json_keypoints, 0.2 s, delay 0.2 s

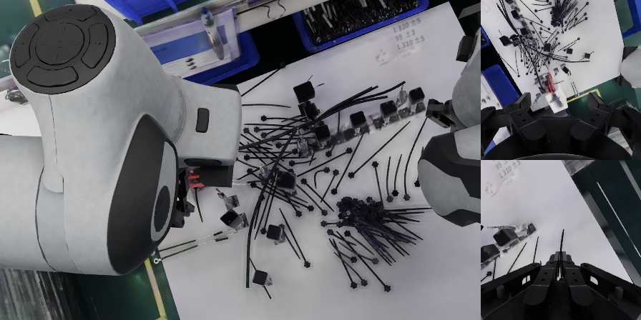R 458 -119 65, 9 2 -100, -21 -98 -4, 3. L 330 229 312, 0 1 -100, -100 4 0, 85. Camera 174 49 955, 25 18 -95, 5 -98 -17
{"right": {"points": [447.3, -122.1, 184.9, 460.2, -107.9, 65.9, 455.3, -130.6, 64.9]}, "left": {"points": [330.0, 227.7, 432.1, 277.9, 231.4, 312.0, 382.7, 227.2, 312.2]}}

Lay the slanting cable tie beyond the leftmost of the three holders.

{"right": {"points": [445.8, -121.9, 187.1, 457.9, -108.7, 68.1, 453.6, -128.2, 67.2]}}
